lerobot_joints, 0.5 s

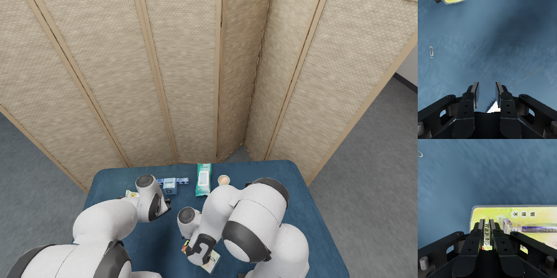R joints 31 11 18 -159 -16 169 58, 227 47 37, -1 0 -100, -63 -78 0, 7. L joints -2 -14 -7 -165 -4 151 100, 346 206 130, 0 0 -100, -51 86 0, 25. Camera -69 -28 1145, 67 -4 -74, -8 -100 -1
{"right_j1.pos": 30.8, "right_j2.pos": 10.8, "right_j3.pos": 17.6, "right_j4.pos": -159.1, "right_j5.pos": -15.7, "right_j6.pos": 168.7, "right_j7.pos": 57.8, "right_grip.pos": 8, "left_j1.pos": -1.5, "left_j2.pos": -13.9, "left_j3.pos": -6.6, "left_j4.pos": -165.1, "left_j5.pos": -3.7, "left_j6.pos": 151.3, "left_j7.pos": 99.7, "left_grip.pos": 29}

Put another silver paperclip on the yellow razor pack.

{"right_j1.pos": 31.4, "right_j2.pos": 11.5, "right_j3.pos": 16.8, "right_j4.pos": -159.0, "right_j5.pos": -16.5, "right_j6.pos": 169.5, "right_j7.pos": 58.5, "right_grip.pos": 0, "left_j1.pos": -1.5, "left_j2.pos": -13.9, "left_j3.pos": -6.6, "left_j4.pos": -165.1, "left_j5.pos": -3.7, "left_j6.pos": 151.3, "left_j7.pos": 99.7, "left_grip.pos": 29}
